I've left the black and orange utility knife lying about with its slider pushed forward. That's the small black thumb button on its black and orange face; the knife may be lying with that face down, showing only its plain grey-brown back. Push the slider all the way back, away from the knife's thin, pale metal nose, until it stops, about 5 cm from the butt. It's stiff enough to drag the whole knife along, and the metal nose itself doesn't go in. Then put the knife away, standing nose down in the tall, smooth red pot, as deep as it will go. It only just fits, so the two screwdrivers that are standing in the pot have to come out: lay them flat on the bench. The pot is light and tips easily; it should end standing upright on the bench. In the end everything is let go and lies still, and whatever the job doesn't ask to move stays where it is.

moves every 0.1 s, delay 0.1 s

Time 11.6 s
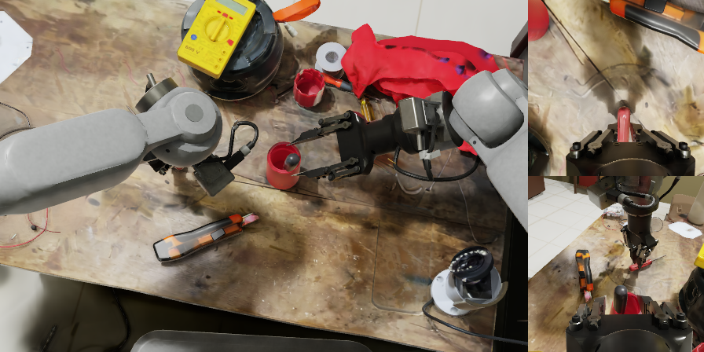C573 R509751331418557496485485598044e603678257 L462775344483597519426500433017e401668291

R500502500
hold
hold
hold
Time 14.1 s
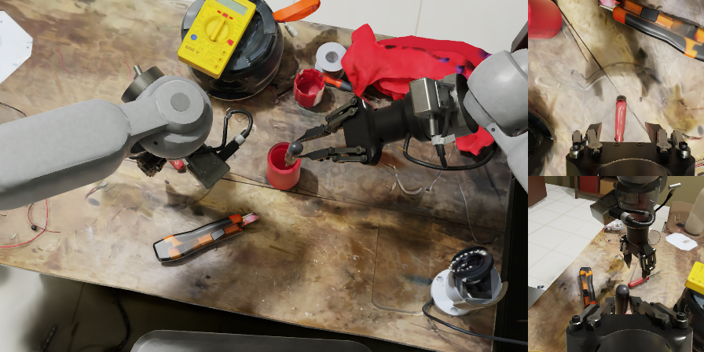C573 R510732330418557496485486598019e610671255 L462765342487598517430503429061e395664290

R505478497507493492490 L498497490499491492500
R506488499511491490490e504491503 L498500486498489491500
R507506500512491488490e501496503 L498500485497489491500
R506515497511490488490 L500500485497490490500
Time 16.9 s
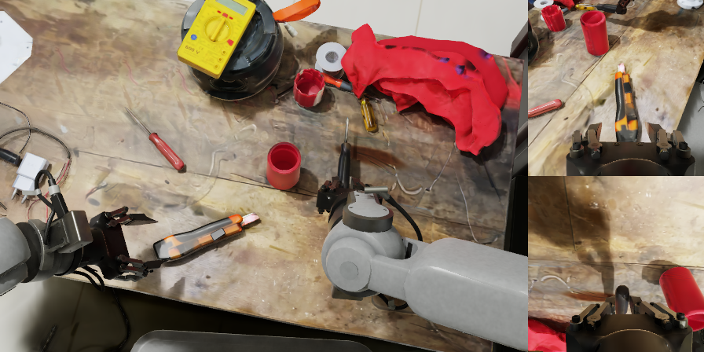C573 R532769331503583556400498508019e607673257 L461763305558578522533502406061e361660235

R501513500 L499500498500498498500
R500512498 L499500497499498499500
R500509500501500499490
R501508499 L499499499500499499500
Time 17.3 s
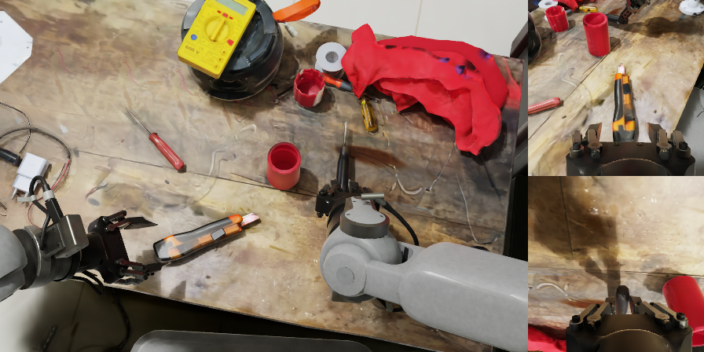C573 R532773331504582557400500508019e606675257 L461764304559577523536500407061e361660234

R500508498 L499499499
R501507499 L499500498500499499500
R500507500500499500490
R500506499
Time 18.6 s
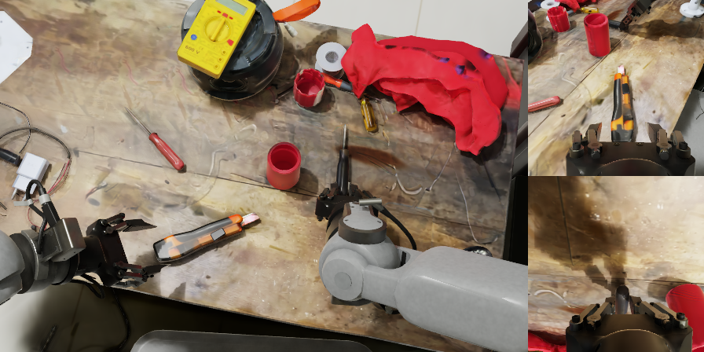C573 R532776331504582558400500507021e605676257 L462764305560576524537500407061e361661234

R500493500500500500522 L510527502
R499487500500500500507 L509524502
R499484501 L507520503
R500488502 L505514502
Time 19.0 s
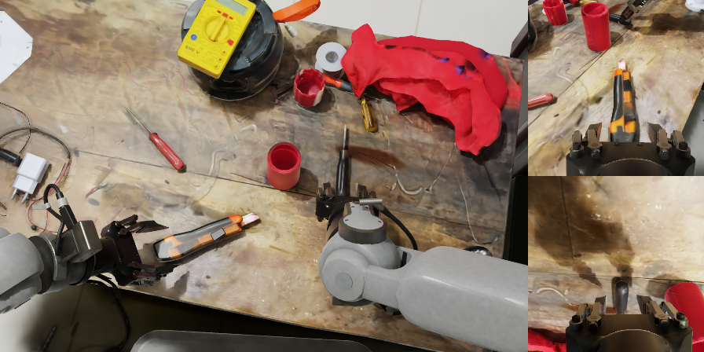C573 R532773330504582557400500507043e606675257 L465773306560576524538500407061e364667234

R500489501 L502507501
R501488501 L500502500
R500488502
R500490501
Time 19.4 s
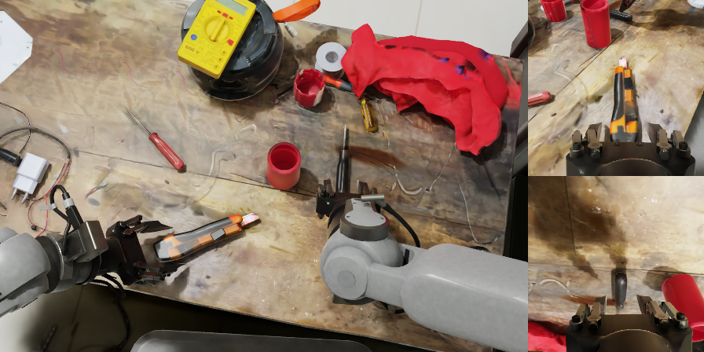C573 R532769330504582557400500507043e607673257 L466775306560576524538500407061e365669235

R500492501
R500492501
R501491501
R500491501
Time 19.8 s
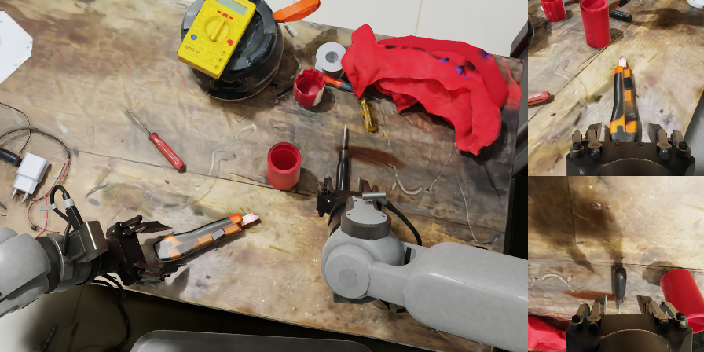C573 R532766330504582557400500507043e607672257 L466775306560576524538500407061e365669235

R500494502
R500497502
R501498501
R501498501
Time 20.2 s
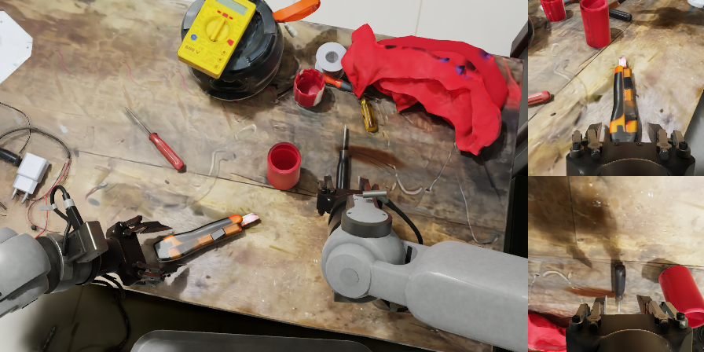C573 R532765330504582557400500507043e608672257 L466775306560576524538500407061e365669235

hold
hold
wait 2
R500500500500500500460 L501500500500500500460
R500500500500500500460 L500500500500500500460
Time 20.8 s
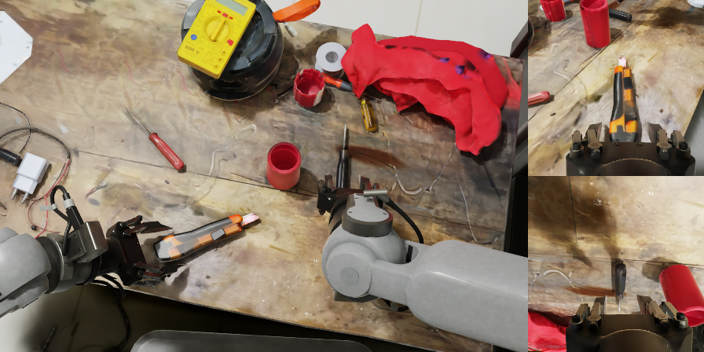C573 R532765330504582558400500507032e608672257 L466775306560576524538500407052e365670235

R500500500500500500468 L500500500500500500460
R500500500500500500488 L500500500500500500465
L500500500500500500464
L500500500500500500464
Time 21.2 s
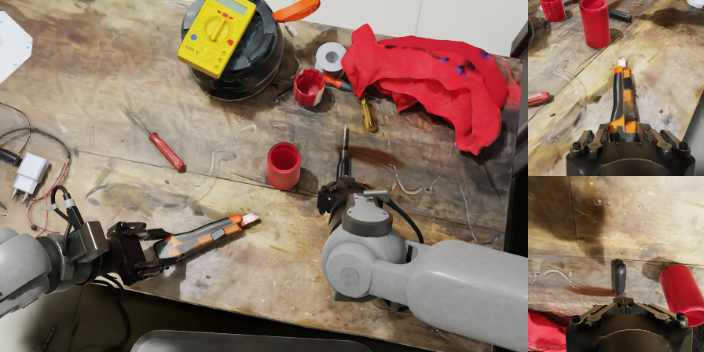C573 R532765330504582558400500507000e608671258 L466775306561576524538500407037e365669235

hold
R498486500496500501500 L500484500
R496472501491500502500 L500468500
R493454508488500504500 L512454505500497499490
R492448507486499505500 L523448508499494498490
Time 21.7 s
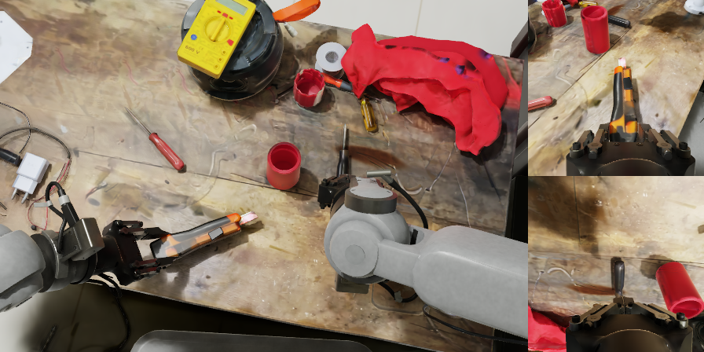C573 R531756329502589545400499507000e609667260 L466766306559577524540498408037e364667235

R493444509487499505500 L538451510497491496490
R493445507486500504500 L544457512497488495490
R493445509486500504500 L551460512496487494490
R493445510486500505500 L551461511496487494490
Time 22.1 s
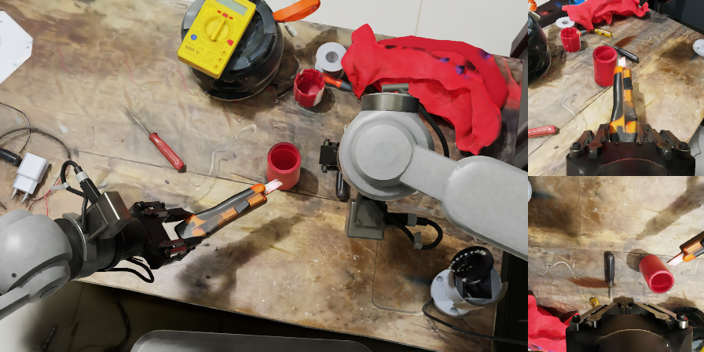C573 R528734329495597523400494507000e609657268 L481750310558576529555490417037e367671239

R494449510485501505500 L552461512496487494490
R494453510485501504500e490464528 L550463511496488495490e518504553
R496479509491501502500e493471520 L537472507498493497490
R501502509 L524482504500497498490
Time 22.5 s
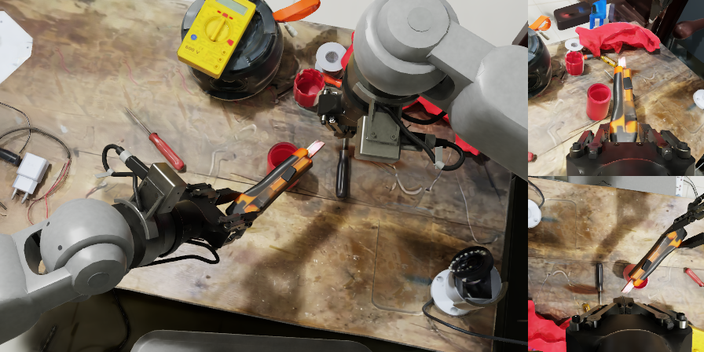C573 R525717332489599505401489509000e606647276 L500736314558574535567482429037e374677250

R499515500 L514490502499497499490
R497511500499500501500e499489504 L511491502499497499490e505496517
R498509500e500483505 L509492502e502491519
R502506502 L507494502500499499490
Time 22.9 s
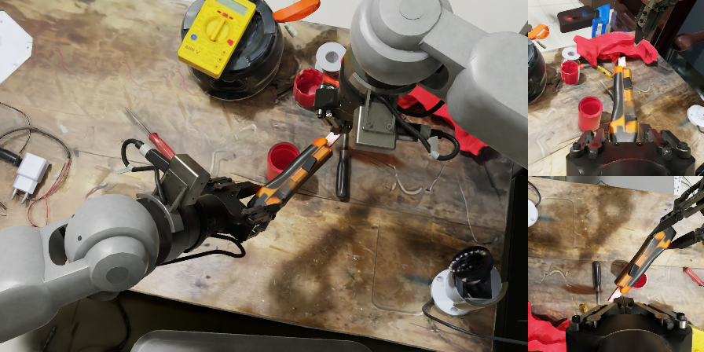C573 R524721332489599503401489509000e605643278 L504733315557574537570480432037e377678256

R501506501499500499500 L506495501
R500506501e498485505 L506495501500498499490e502492514
R499506500e498481506 L506495502e501488518
R501504502 L505495501500499500490
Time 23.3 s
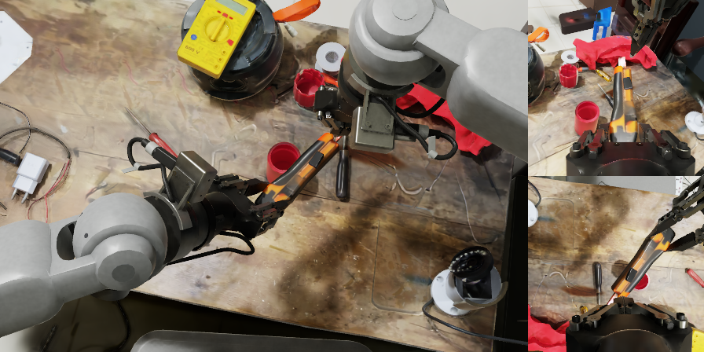C573 R525723332490599502401489509000e605639279 L506732316557573538571478433037e378676261

R499504501 L503497501
R499503501 L503497500e500492509
Re499492502 L501498500e499492508
Re499491502
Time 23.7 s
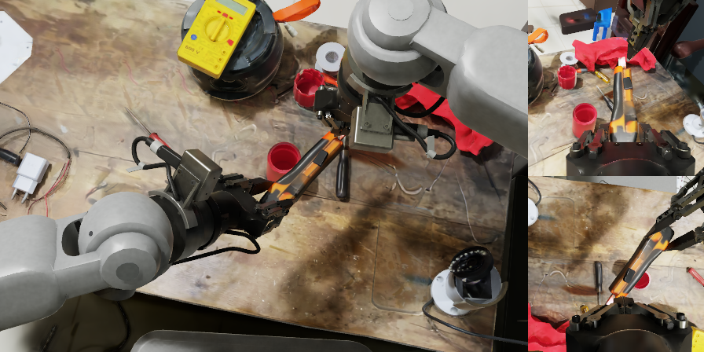C573 R524724332490599502401489509000e605636280 L507731316557573538572478434037e378674264

hold
hold
hold
hold
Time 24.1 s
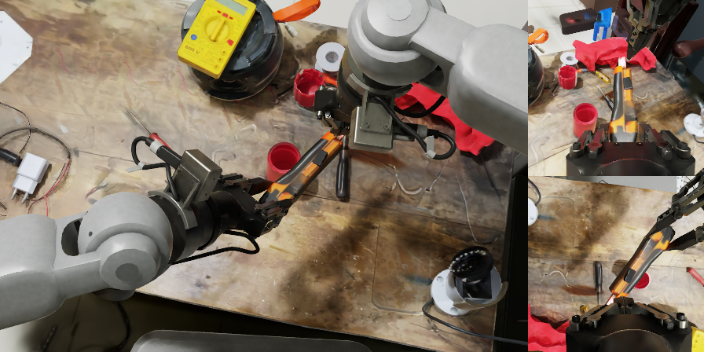C573 R524724333490599502401490509000e605635280 L507731316557573538572478434037e378673264

hold
hold
hold
hold
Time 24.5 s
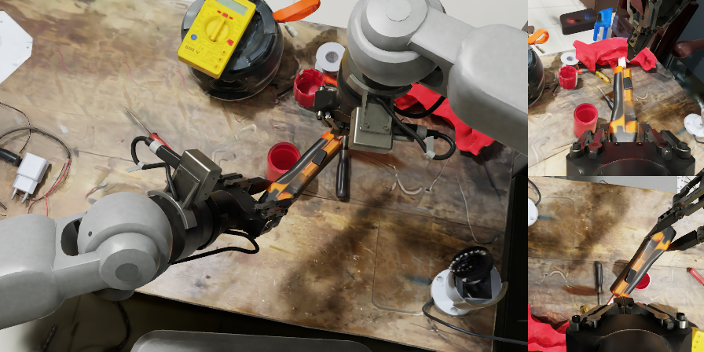C573 R525725332490599502401490509000e605635281 L507731316557573538572478434037e378673264

hold
R498508497
R497516493
R499519492
R500515493
R500508496e500493502
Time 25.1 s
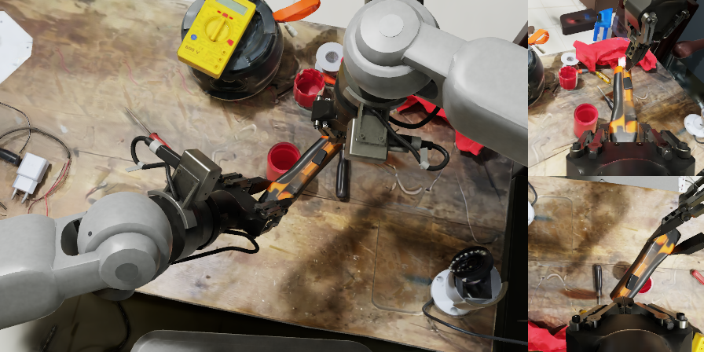C573 R524730331490599503401489509000e605636281 L507731316557573538572478434037e378673264

R500504497e499489502
R496500493
R491500489
R487500484
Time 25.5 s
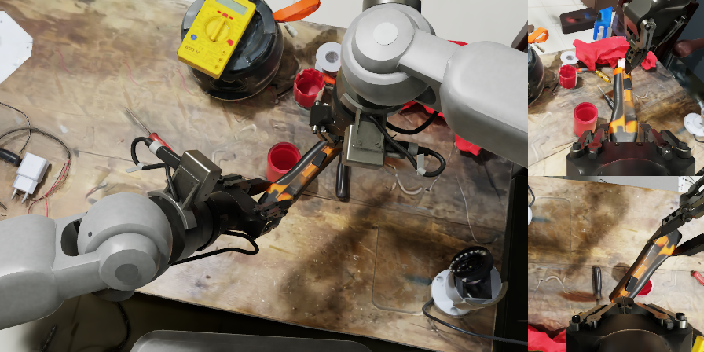C573 R522731329490599503401489510000e604635281 L507731316557573538572478434037e378673264

R485500482
R482499480
R481499479e494495506
R482500479e494494506
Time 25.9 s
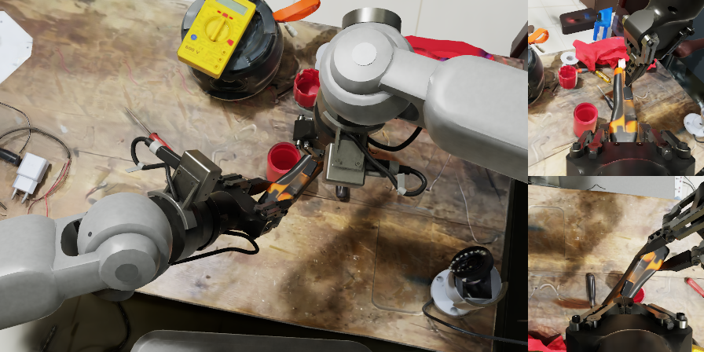C573 R517730324490599503401490510000e602634283 L507731315557573538572478434037e378673264

R484500480
R488500485
R493501489
R493501490
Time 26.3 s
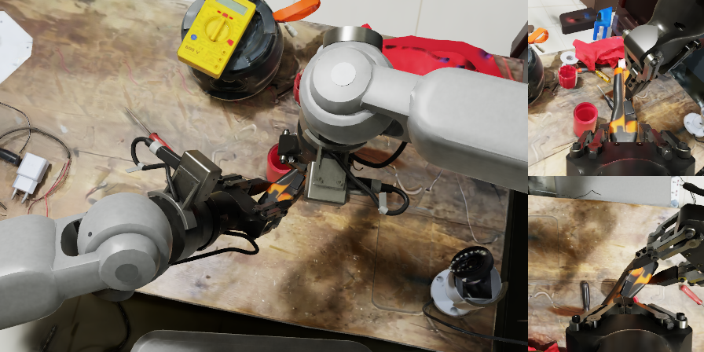C573 R514730321491599504401490511000e601633284 L507731315557573537572478434037e378673264

R493501490498498501500e498492503
R496498494498498502500e498489502
R498495497498499502500 L501499502
R499489500 L501498502
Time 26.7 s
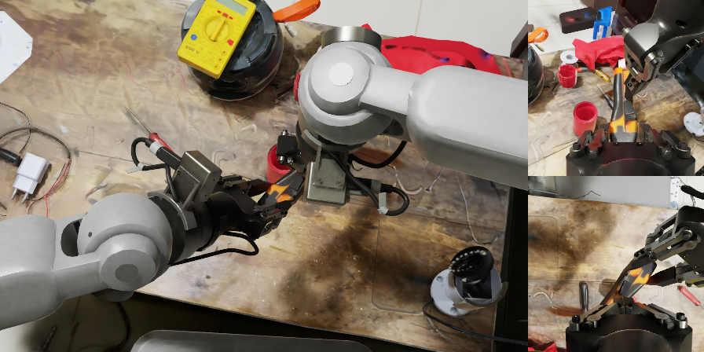C573 R512729320489599502401489509000e601630285 L507731316557573538572478434037e378673264

R502485504
R510476512
R518471516
R523468520
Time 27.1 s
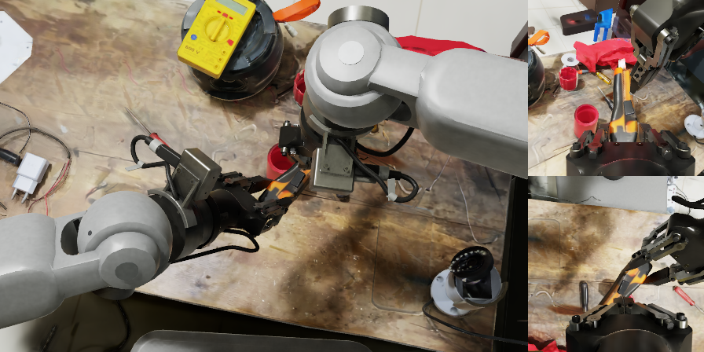C573 R516720323489599501401489509000e602625283 L507731316557573538572478434037e378673264

R522469518e508477491
R522469518e507476491
R522469519
R515482512
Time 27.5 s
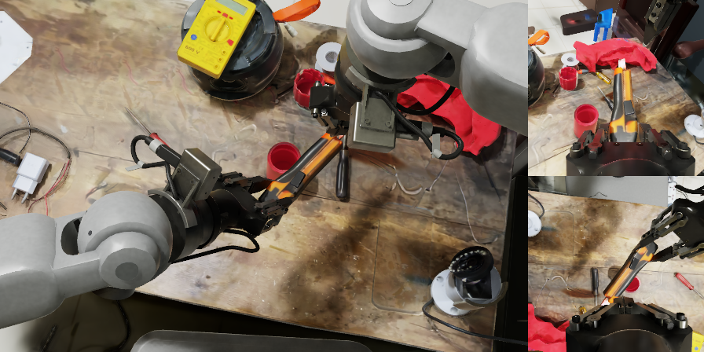C573 R524708329489599501401489509000e605619280 L507731316557573538572478434037e378673264

R506494505
hold
hold
L500499501504504501490
L500498502509507501490
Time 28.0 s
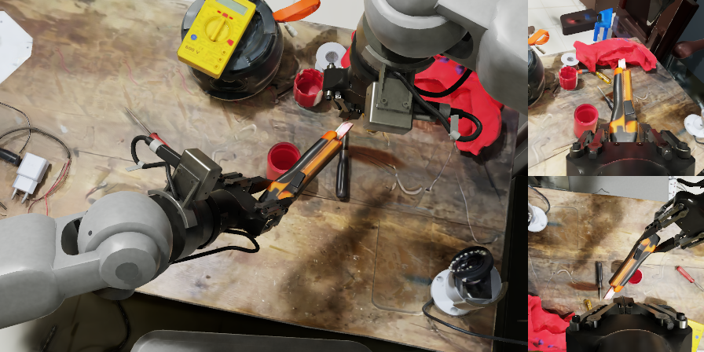C573 R526706331489599502401489509000e606616279 L508730316558572538570480432037e377672265

L499498503513510501490
Re497486501 L499498502514512501490e489477506
Re496484501 L498498503514512502490e490475508
R500498502 L497498505515512502490
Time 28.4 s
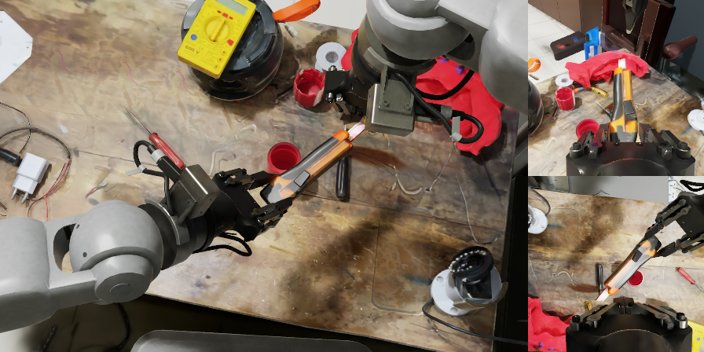C573 R526707331489599502401489510000e606615279 L508729317563565543558496419037e374667265

L498499504515512502490
L497500504515512502490
L498499504515512501490
Re496486501 L497499505515512502490
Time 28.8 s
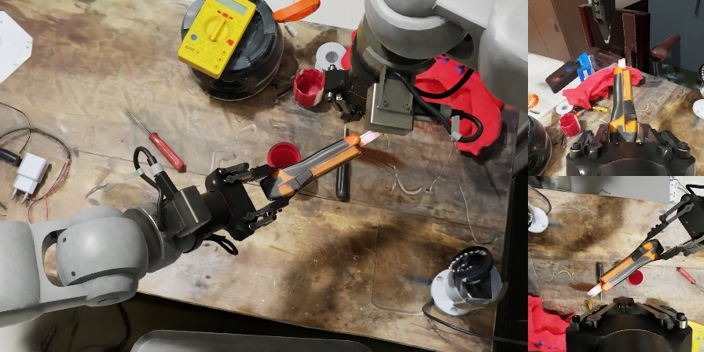C573 R526707331489599502401489509000e605613279 L508727319570555544543517411037e372661265

Re496486501 L497500505515512502490
L498498505515512502490
L497500505515511502490
L497499506515511501490
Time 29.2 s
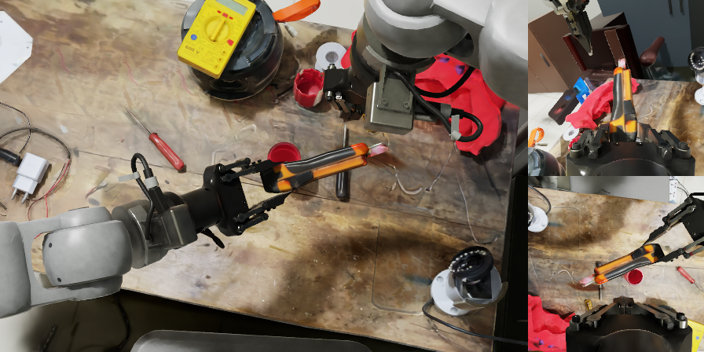C573 R526706331489599502401489509000e605610279 L509725320577547543526538411037e370658265

L496500505515512502490
L496500506515512502490
Re497491501 L497499506515511502490
Re497491501 L497500506515511502490
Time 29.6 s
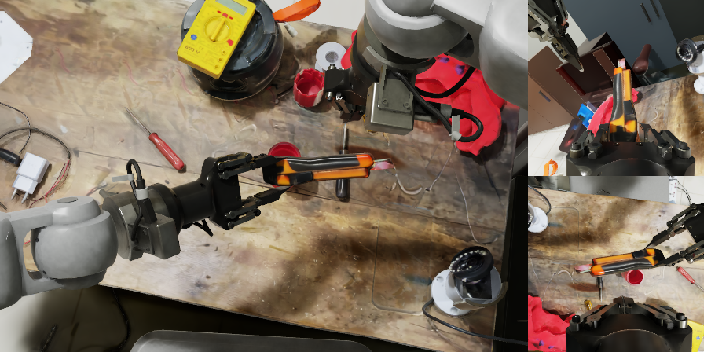C573 R525707331489599502401489509000e605610279 L509724322584539538510558419037e369656265

L497499506515512502490e499501498
L497499507516512502490e500502498
L497498508516511501490
L497498507515511502490
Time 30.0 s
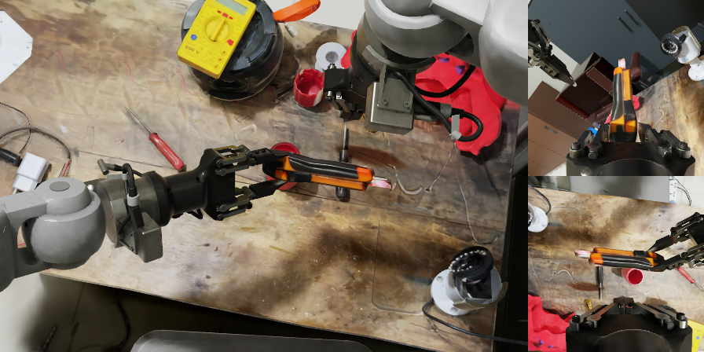C573 R526706331489599502401489509000e604608279 L508723323589533530495575434037e369656266

L498498507515511502490
L499497507516512501490
L499498507516512501490
L498498508515511502490
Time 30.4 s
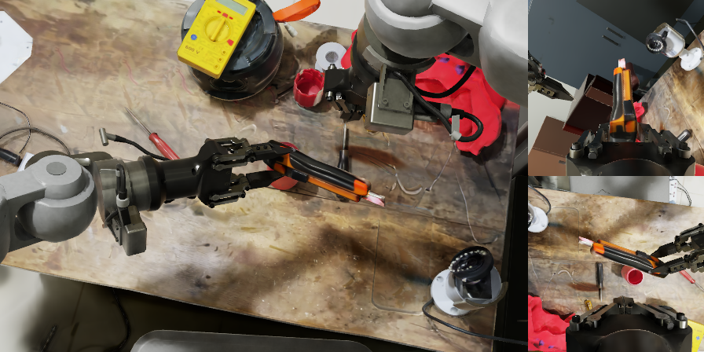C573 R526706331489599502401489509000e604608279 L509722325594529521483588455037e371656268

L498498507515511502490
L499497507516512501490e505505505
L499498508516512501490e506505506
Re498495501 L498497509515511501490
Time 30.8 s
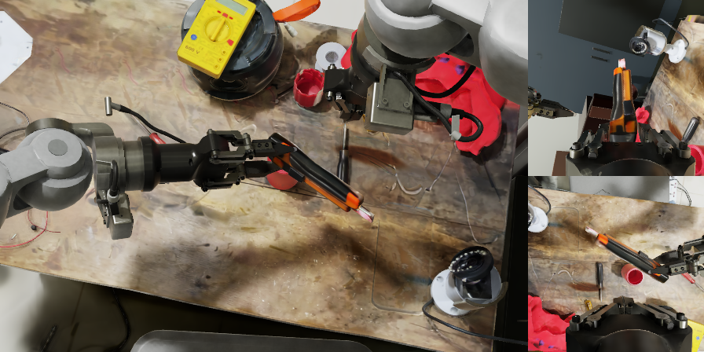C573 R526706331489599502401489509000e604608279 L509721326596527510475595479037e373656271

Re498495501 L498496508515511501490
L499495509516511501490
L499496509516511501490
L499496509515512501490
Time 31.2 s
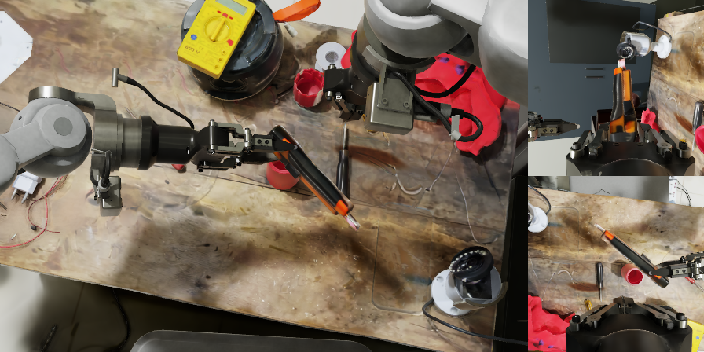C573 R526706331489599502401489509000e604607279 L508720327596528499472596506037e376656275

L499496508515512501490
L500495509516511501490e510489518
L499495508516511501490e510485518
L499497508516512502490
